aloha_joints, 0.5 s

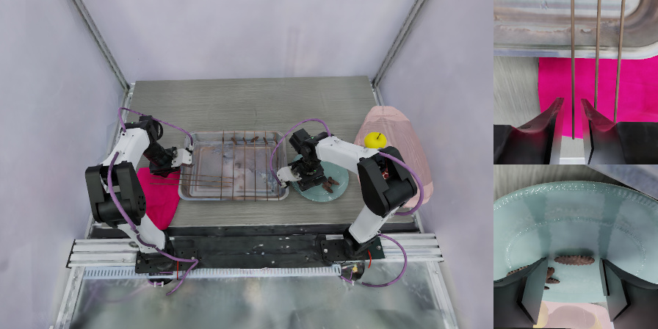R joints 26 98 58 -51 1 -83, 266 -219 24, 0 -2 -100, 94 33 -1, 60. L joints 4 98 70 -64 15 95, 297 315 68, -2 -27 -96, -100 3 1, 17. Camera -154 37 941, 47 -1 -88, -5 -100 -1
[0.066, 1.718, 1.224, -1.114, 0.267, 1.665, 0.20, 0.445, 1.711, 1.016, -0.884, 0.021, -1.457, 0.70]

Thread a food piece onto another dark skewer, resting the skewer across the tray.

[0.066, 1.718, 1.224, -1.114, 0.267, 1.665, 0.00, 0.446, 1.717, 1.010, -0.878, 0.011, -1.458, 0.47]
